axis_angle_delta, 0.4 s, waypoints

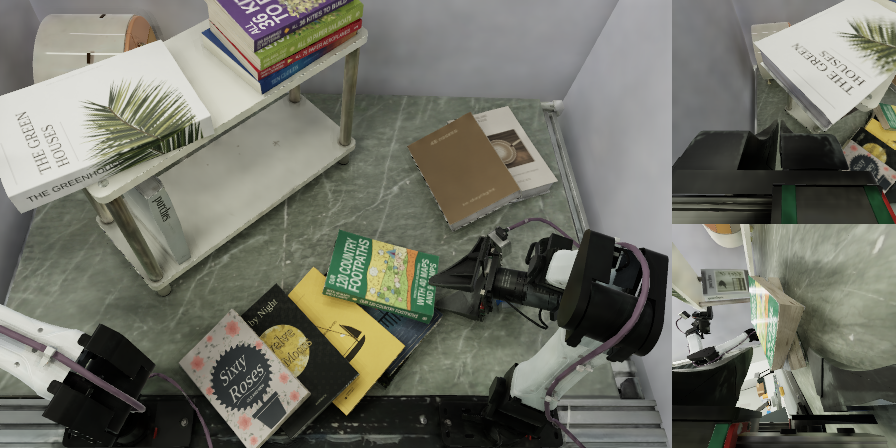R 223 -221 60, 35 88 -32, -6 -32 -95, 86. L 207 444 357, 95 -11 -31, -11 -99 0, 0. Camera -180 6 957, 52 -4 -86, -1 -100 4

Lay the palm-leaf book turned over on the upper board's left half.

right position: -0.6 0.3 0.1; rotation: 0.70 0.49 -0.51 5.0; gripper: 8.6
left position: 0.9 -0.4 1.1; rotation: -0.16 -0.80 -0.58 2.9
